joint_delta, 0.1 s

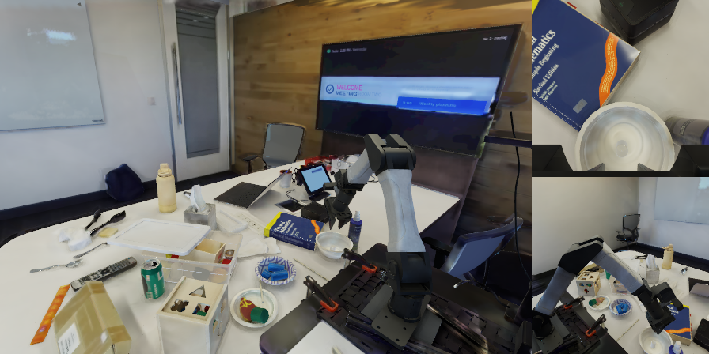R joints -41 127 80 -14 -4 -6, 357 -301 132, 40 -27 -87, -56 -83 -1, 36. Camera -91 567 678, 66 -67 -34, -70 -71 4

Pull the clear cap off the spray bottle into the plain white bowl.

R499489499501502504499
